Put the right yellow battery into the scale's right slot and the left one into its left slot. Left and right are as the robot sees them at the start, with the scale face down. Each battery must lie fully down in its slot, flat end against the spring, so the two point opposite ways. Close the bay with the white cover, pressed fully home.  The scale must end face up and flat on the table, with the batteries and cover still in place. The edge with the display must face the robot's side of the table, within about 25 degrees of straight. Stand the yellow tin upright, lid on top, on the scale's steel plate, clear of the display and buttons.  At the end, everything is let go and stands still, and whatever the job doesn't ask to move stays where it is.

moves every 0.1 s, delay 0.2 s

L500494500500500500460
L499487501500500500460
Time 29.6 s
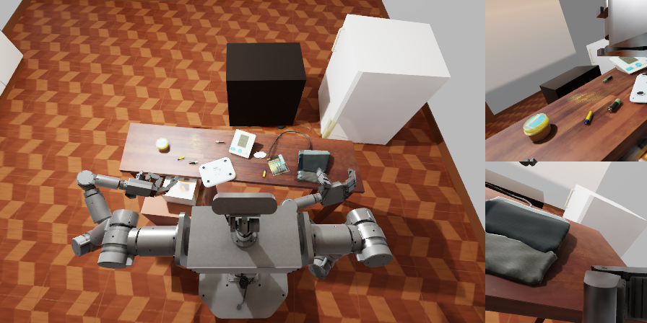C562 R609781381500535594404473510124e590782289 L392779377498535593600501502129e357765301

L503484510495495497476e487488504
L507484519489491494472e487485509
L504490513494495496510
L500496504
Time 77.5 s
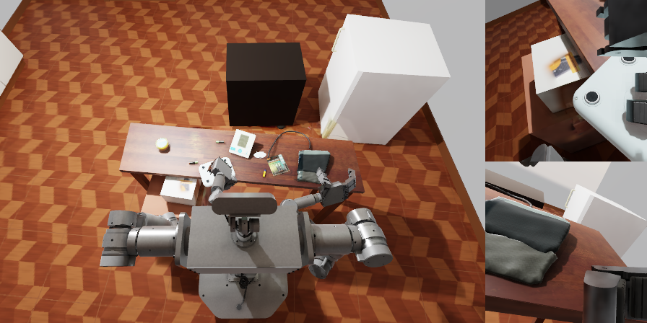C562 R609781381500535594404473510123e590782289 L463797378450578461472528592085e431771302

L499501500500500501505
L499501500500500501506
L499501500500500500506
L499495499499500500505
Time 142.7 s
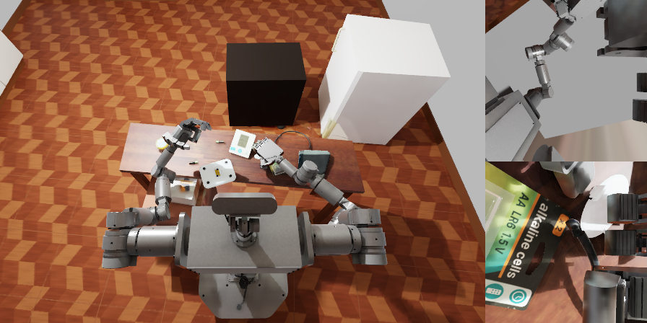C562 R526808420492599512521513403023e616770330 L445742405565471430571491570089e409770326

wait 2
R500501500500500500493
R500502500500500500493
R500503500
R500502500
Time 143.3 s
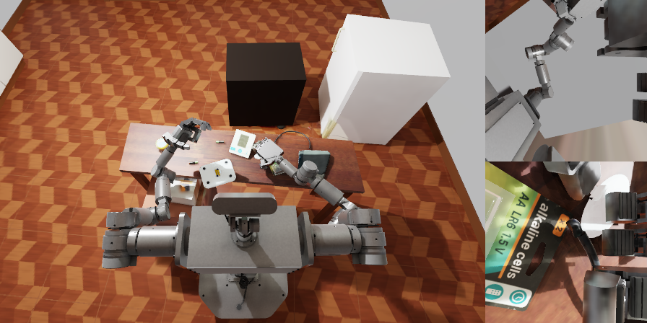C562 R526808420492599511521513403016e616770329 L445742405565471430571491570089e409770326

R500502500500500500494
R500502500500500500494
R500503500
hold
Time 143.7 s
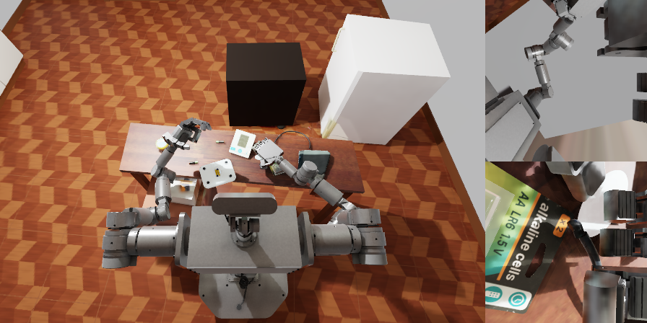C562 R526809420492599512521513403009e615771329 L445742405565471430571491570089e409770326

hold
R500502500
hold
hold
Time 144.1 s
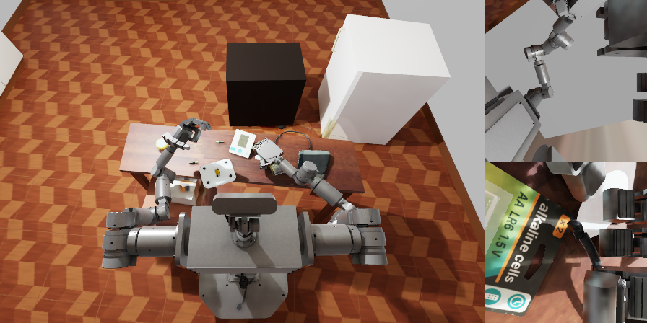C562 R526809420492599512521513403008e614771329 L445742405565471430571491570089e409770326

hold
hold
hold
hold
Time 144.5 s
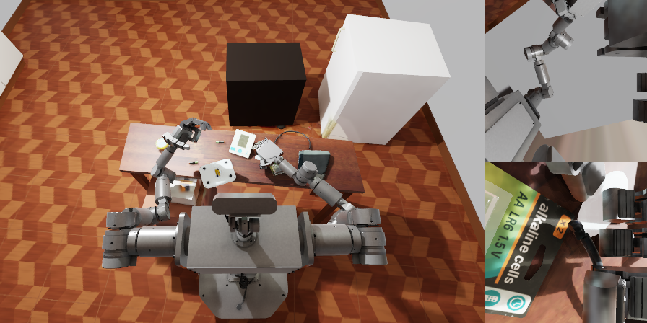C562 R526810420492599512521513403008e614771328 L445742405565471430571491570089e409770326

hold
R501500500500500500491
R501500500500500500491
hold
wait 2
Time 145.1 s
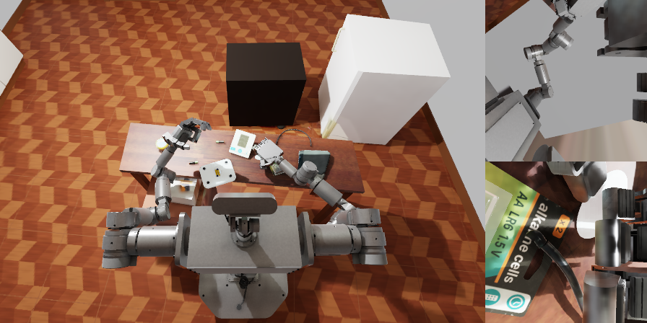C562 R526809420492599512521513403000e614771328 L445742405565471430571491570089e409770326

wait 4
R500499500
R500497500
R501494500
R501491500
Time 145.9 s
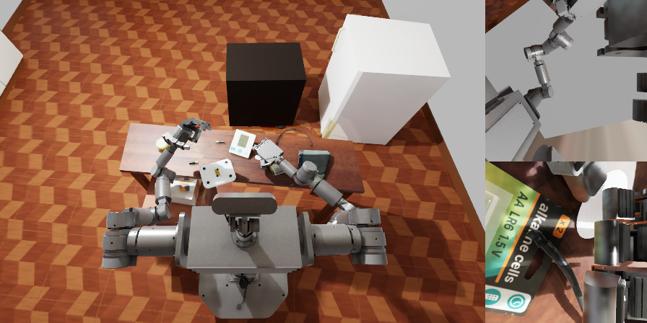C562 R526809420492599512521513403000e615771329 L445742405565471430571491570089e409770326

R500487495
R500484491
R500490494
R500498499
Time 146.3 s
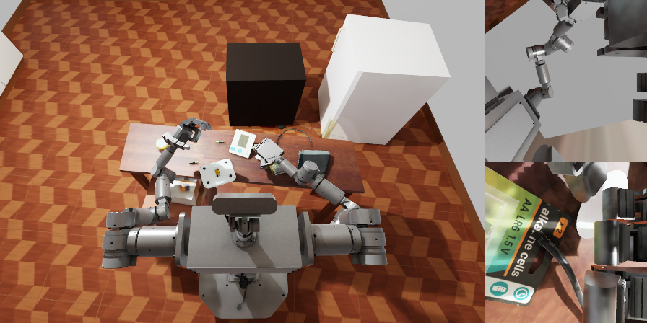C562 R526805417492599511521513403000e618769330 L445742405565471430571491570089e409770326

hold
hold
hold
hold
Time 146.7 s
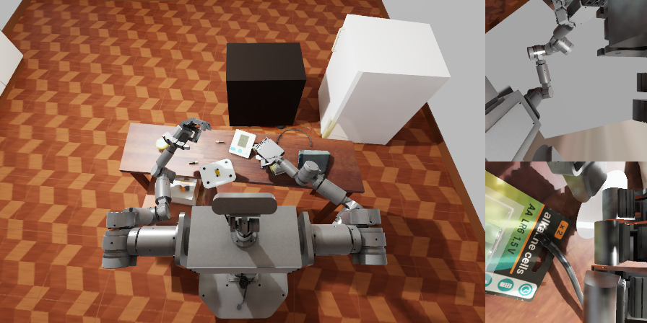C562 R527804417492599511521513403000e619769331 L445742405565471430571491570089e409770326

R499499500e500500500
R496497501501497501500e500499502
R492495501503494501500e500497504
R489494500504491501500e500496506
R488493500505489501500e500495507
R486493497504487502500e499495508
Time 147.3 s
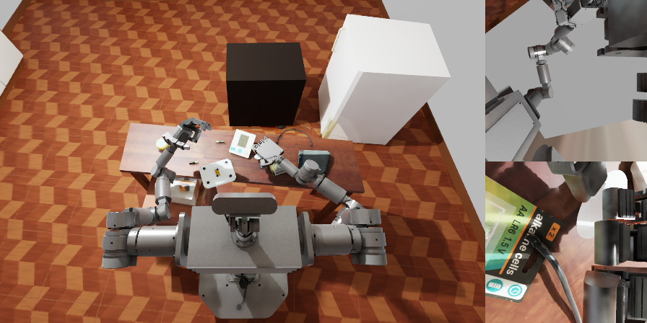C562 R523802417490598514529517406000e619768332 L445742405565471430571491570089e409770326

R487495494504485501500e499493509
R488497490504483500500e499493510
R490499486502482500500e499492510
R493501482501481499500e499492510
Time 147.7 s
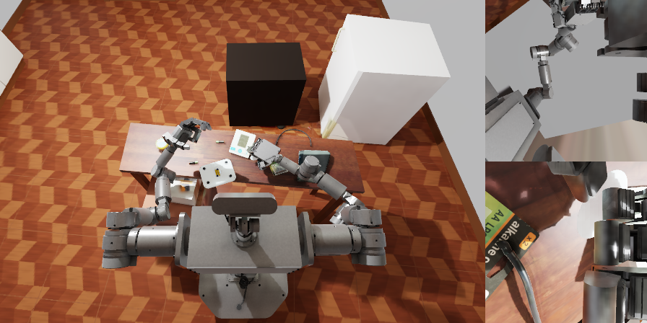C562 R518801415485597517546522414000e619765335 L445742405565471430571491570089e409770326

R497504479500481498500e499492510
R501506478499482497500e499492509
R504507477499483497500e499492509
R507507477498485497500e500493508
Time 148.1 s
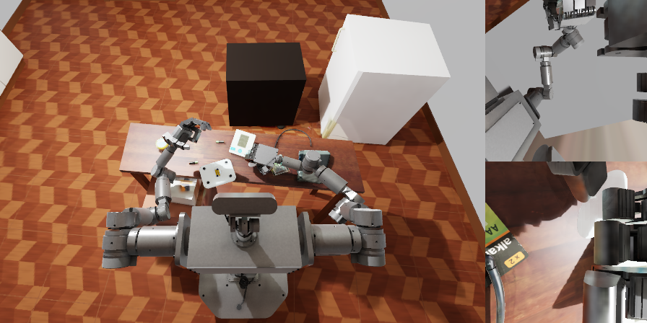C562 R516802406483598512569521431000e618762340 L445742405565471430571491570089e409770326

R509506480497487497500e500494507
R509505483498489497500e499495506
R507504487498492497500e499496504
R504503493499496498500e499498503
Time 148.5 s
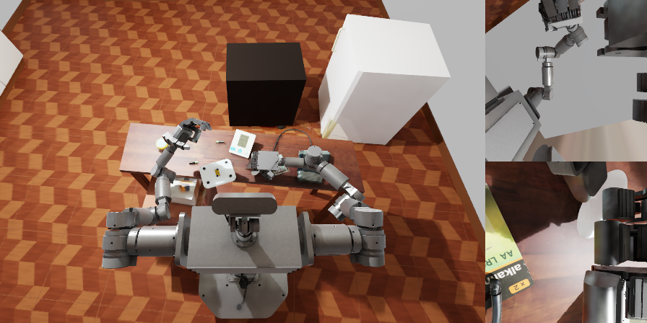C562 R520805396486599504584515449000e618759343 L445742405565471430571491570089e409770326

R501501498e499499501
hold
hold
hold
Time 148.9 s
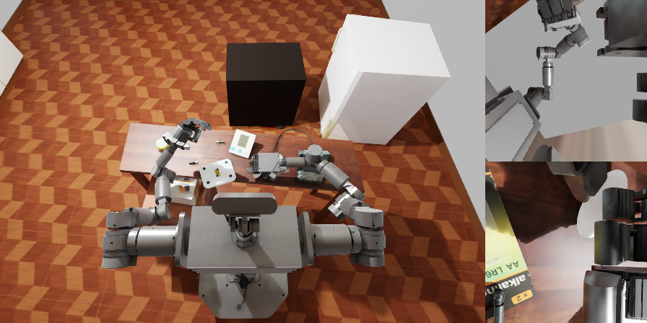C562 R521806394487599503586513451000e618758344 L445742405565471430571491570089e409770326

hold
R500502501e497500501
R500508501e494502500
R500509500e494502500
R500504499e497501500
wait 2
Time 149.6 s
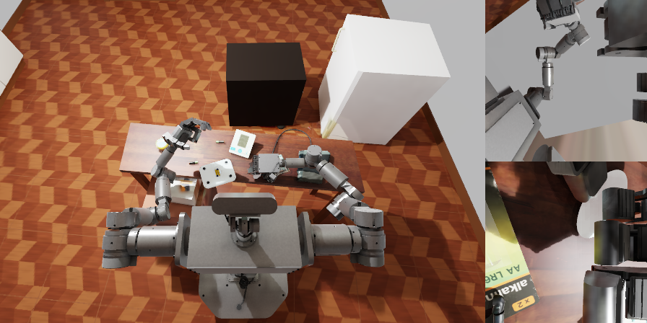C562 R521808394487599503587513451000e616759343 L445742405565471430571491570089e409770326

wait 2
R499501500
R499502500
hold
R500502500
R500503500
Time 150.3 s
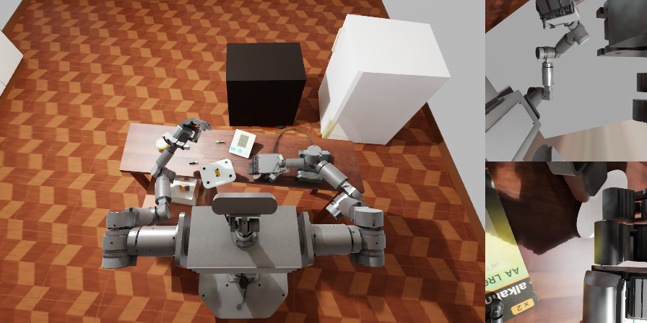C562 R521809394487599503586513451000e616759343 L445742405565471430571491570089e409770326

R500502500
hold
hold
hold
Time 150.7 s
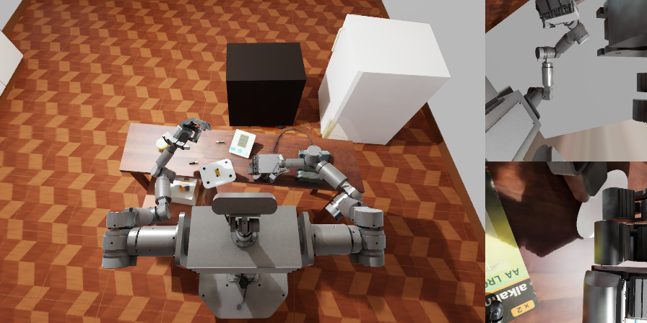C562 R521809394487599503586513451000e616759343 L445742405565471430571491570089e409770326

hold
R500499500500500500514
R500498500500500500512
R500495500500500500518
R500493500500500500513
R500490500500500500506
R500487500
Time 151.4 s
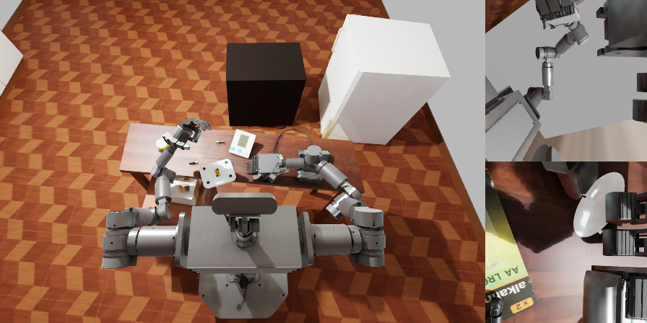C562 R521808394487599503587513452022e618759343 L445742405565471430571491570089e409770326

R503477497500508500500
R505469494500516500500
R507469493501518500500
R507468494501518500500
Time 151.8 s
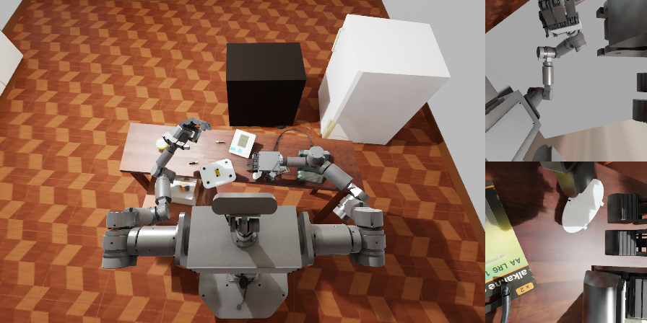C562 R522798393487599504580512441023e626756342 L445742405565471430571491570089e409770326

R505483497500510500500
R503496501
hold
hold
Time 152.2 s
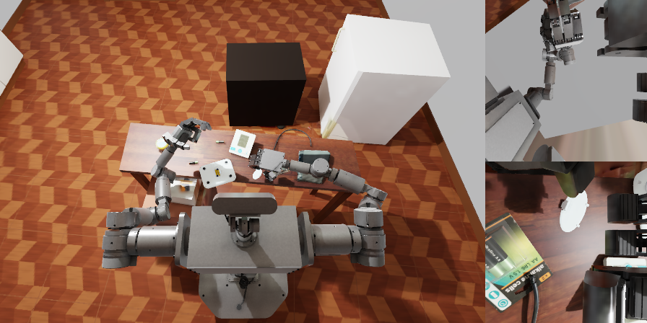C562 R523790391488599506570513429023e638751341 L445742405565471430571491570089e409770326

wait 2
R498501500501501500500e499501500
R492503502502503501500e494507498
R484504504503505503500e486516495
R476506506504507505500e479523491
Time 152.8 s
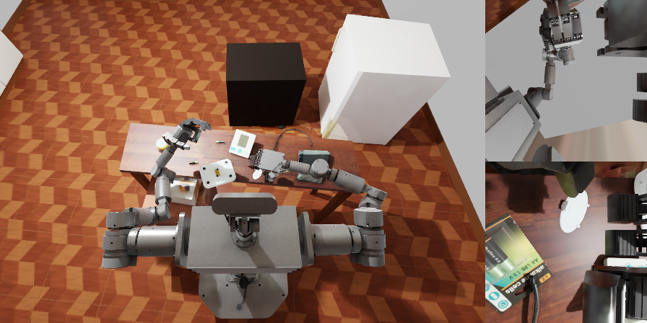C562 R522791392488599508568514428023e636753340 L445742405565471430571491570089e409770326

R471506507504510506500e473528488
R469505506503514507500e468530484
R470502509506517507500e463533477
R472501506503519508500e458532472
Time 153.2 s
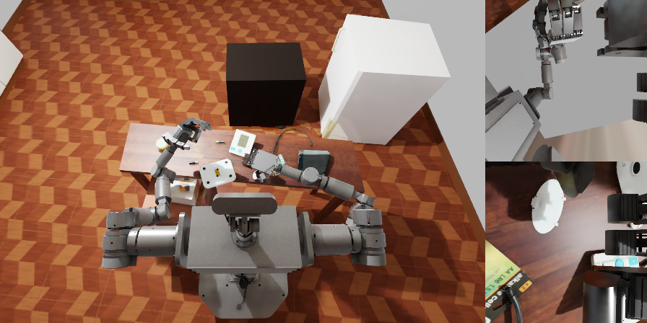C562 R511793395482597518555525420024e625764334 L445742405565471430571491570089e409770326

R479499508504522506500e455529467
R485497506501524507500e452525463
R494497504499526506500e450520460
R504497502498528504500e450514459
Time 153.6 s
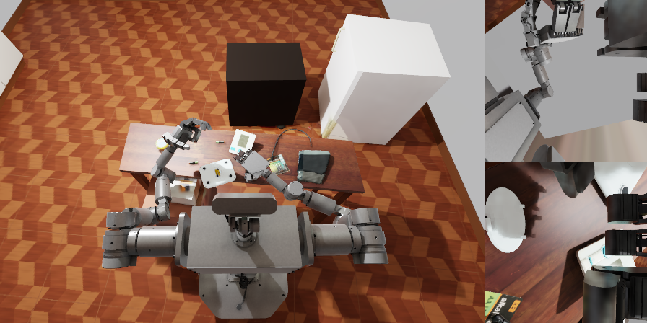C562 R502793398480594528527532410024e610775322 L445742405565471430571491570089e409770326

R512498499496529504500e451508460
R520501495494529503500e453502461
R526503491492528501500e456497464
R528504487490526500500e460493468
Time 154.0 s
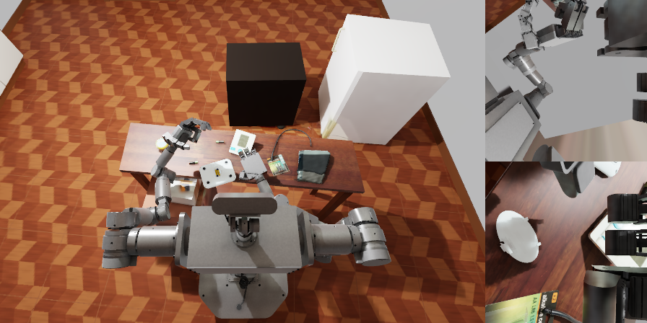C562 R506792399488594531485529406024e589780305 L445742405565471430571491570089e409770326

R528506485490523500500e465490473
R527506484491520500500e471490478
R523505484492517499500e477490484
R516504487494512499500e483492489
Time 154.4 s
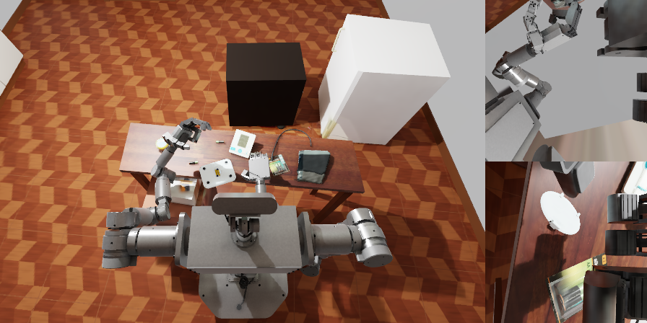C562 R520795393500598519448516416024e572777291 L445742405565471430571491570089e409770326

R509502493497507500500e491495494
R503501497e497498498
hold
hold
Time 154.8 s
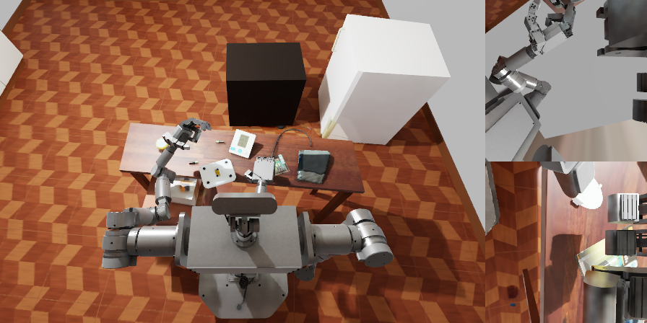C562 R524796389503599513439512422024e567775287 L445742405565471430571491570089e409770326

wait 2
R501508503e502501502
R503525507e505502506
R505529507e506503506
R503514503e503501503
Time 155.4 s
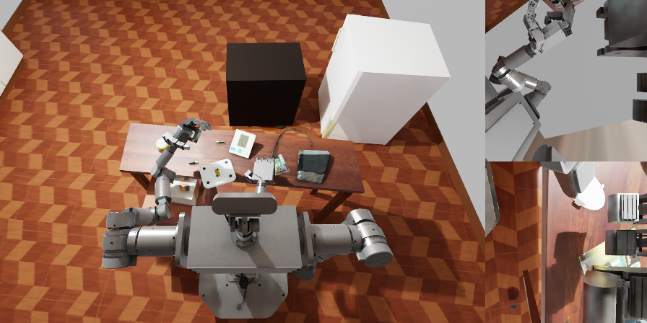C562 R525801391502599513438511422024e567775288 L445742405565471430571491570089e409770326

R501502501
hold
hold
hold
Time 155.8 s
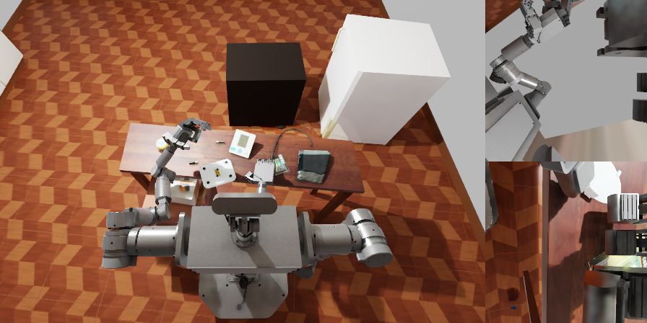C562 R526805391503599513438512422024e568775289 L445742405565471430571491570089e409770326

hold
R500501501
R500502501500501500500
R499501501
R500501501500502500500
R500502501
R500502502500502500500
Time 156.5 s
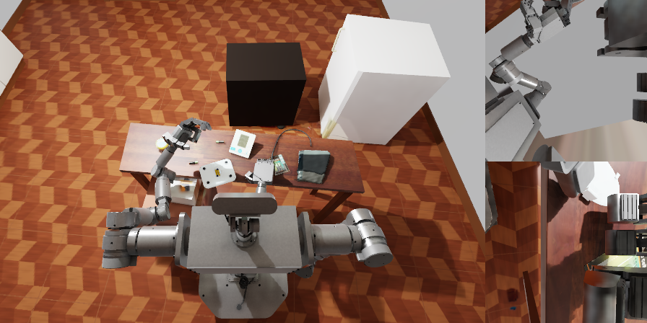C562 R525806392503599513438512423024e568775290 L445742405565471430571491570089e409770326

R500502502
R500502501
R500503500
hold
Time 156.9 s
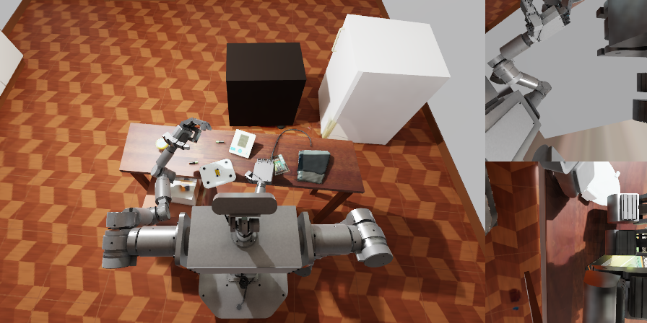C562 R525807392503599513436512424024e566774291 L445742405565471430571491570089e409770326

R500501501
R500502501
R501503500
R501503500
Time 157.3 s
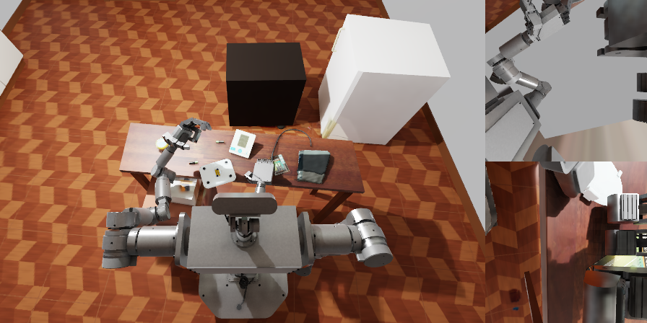C562 R525807392503599513436512424024e566774291 L445742405565471430571491570089e409770326

R500502500
R500502500
R500503500
R500503500
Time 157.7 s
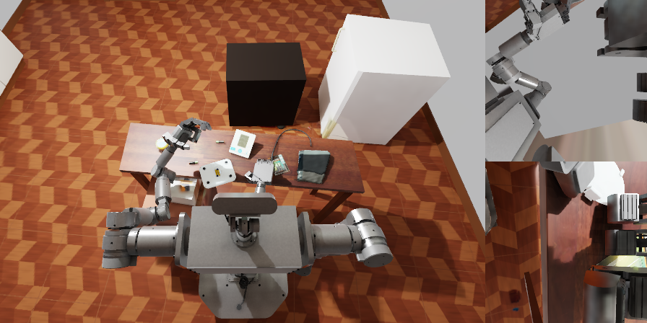C562 R525808392503599513436512424024e566774291 L445742405565471430571491570089e409770326

R500500500
R500500500
hold
hold
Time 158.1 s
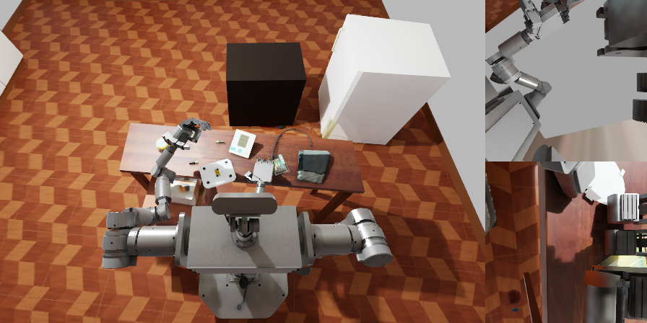C562 R525808393503599514436512424023e566774291 L445742405565471430571491570089e409770326

R500502500500500500495
R500503500500500500495
R500502500
R500502500
R500502500500500500494
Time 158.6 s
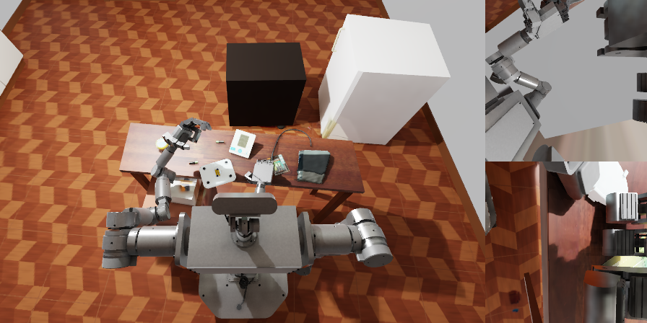C562 R525809393503599514436512424017e566774292 L445742405565471430571491570089e409770326

R500502500500500500494
R500503500
R500502500
R500502500500500500496
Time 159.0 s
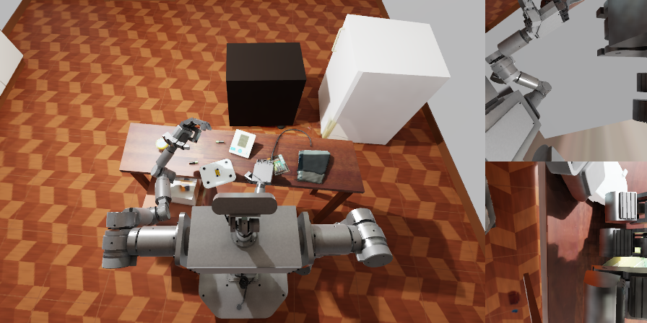C562 R525809393503599514436512424011e566774292 L445742405565471430571491570089e409770326

R500503499
R500503499500500500506
R500502500499500500507
R500502499499500500506
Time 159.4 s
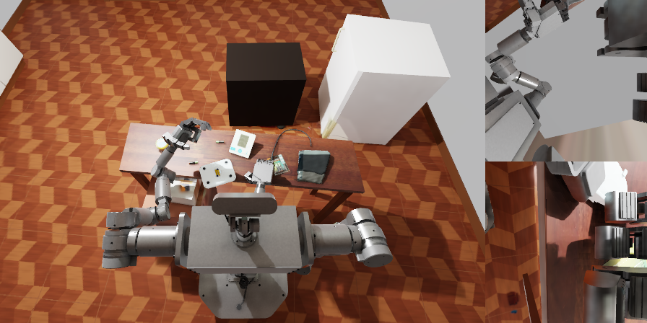C562 R525809393502599515436513424006e566774292 L445742405565471430571491570089e409770326

R500502499500500500507
R500502499500500500507
R500502499499500500506
R500502499499500500506
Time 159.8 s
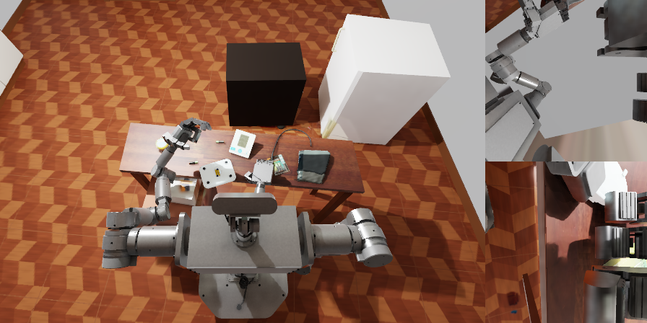C562 R525809393502599515436513424006e566774292 L445742405565471430571491570089e409770326

R500502499500500500507
R500502500500500500507
R500502499499500500507
R500502499499500500506
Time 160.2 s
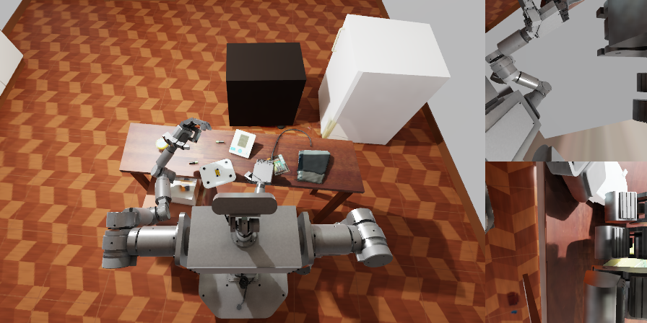C562 R525809393502599515436513424006e566774292 L445742405565471430571491570089e409770326

R500502499500500500506
R500502499500500500507
R500502499499500500507
R500502499499500500507
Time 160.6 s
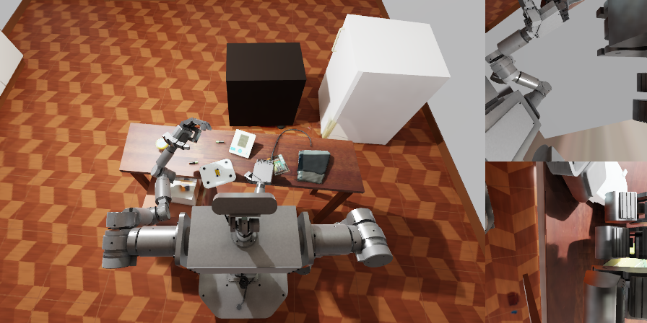C562 R525809393502599515436513425005e566774292 L445742405565471430571491570089e409770326

R500502499500500500506
R500502499500500500506
R500502500500500500507
R500502499499500500507
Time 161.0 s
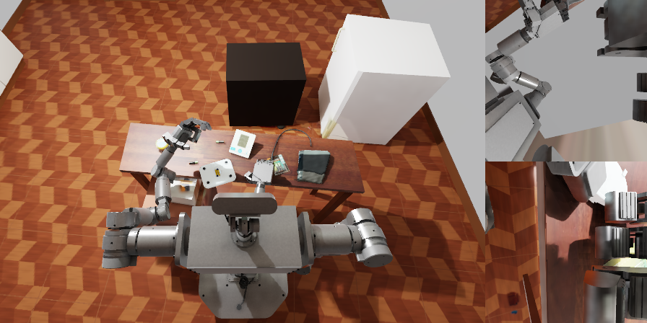C562 R525809393502599515436512425005e566774292 L445742405565471430571491570089e409770326

R500502499499500500507
R500502499500500500506
R500502499500500500506
R500502499499500500507
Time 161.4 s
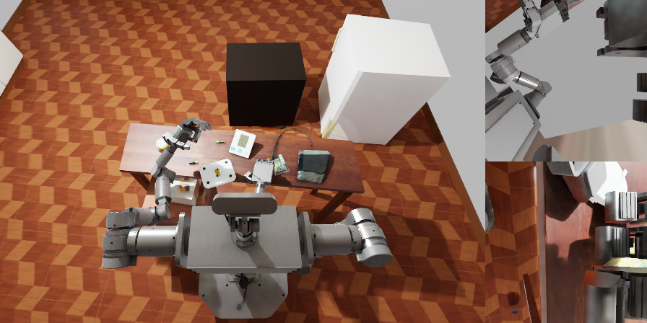C562 R525809393502599515435512425005e566774292 L445742405565471430571491570089e409770326

R500502499499500500507
R500502499500500500506
R500502499500500500506
R500502499499500500507
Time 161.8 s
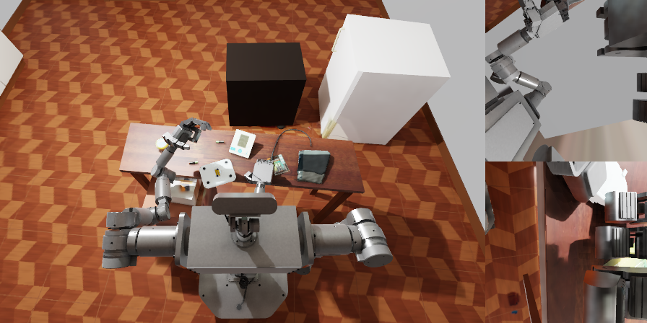C562 R525809393502599515435512425005e566774292 L445742405565471430571491570089e409770326

R500502499499500500507
R500502500500500500506
R500502499500499500506
R500502499499499500507
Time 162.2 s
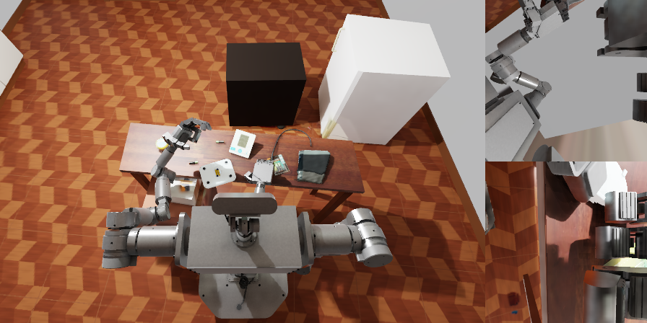C562 R525809393502599515435512425005e566774292 L445742405565471430571491570089e409770326

R501502499499500499507
R500502499500500500506
R500502499500500500506
R500502499499500500507
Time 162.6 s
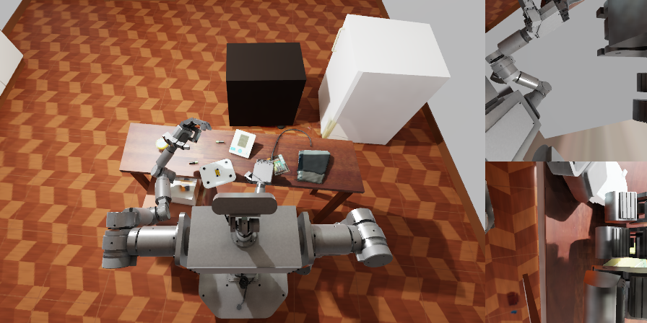C562 R525809393502599514436512424005e567774292 L445742405565471430571491570089e409770326

R500502499499500500506
R500502499500500500506
R500502499500500500507
R500502499499500500506
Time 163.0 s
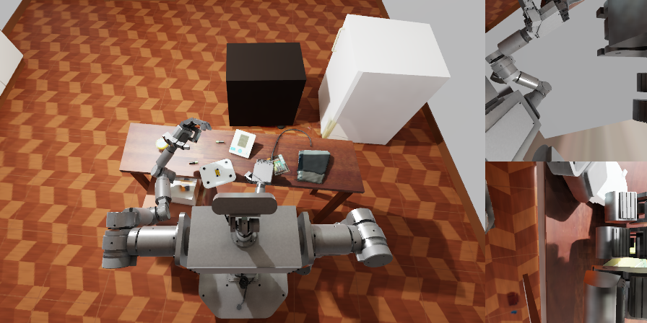C562 R525809393502599514436512424005e567774292 L445742405565471430571491570089e409770326

R500502499499500500506
R500502500500500500506
R500502499500500500506
R500502499500500500507
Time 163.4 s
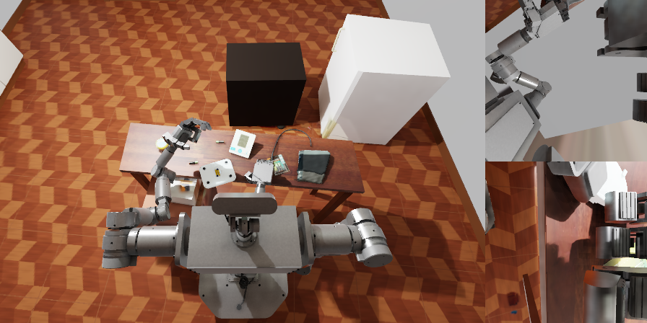C562 R525809393502599514436512424005e567774292 L445742405565471430571491570089e409770326

R500502499499500500506
R500502499499500500506
R500502499500500500507
R500502499500500500507
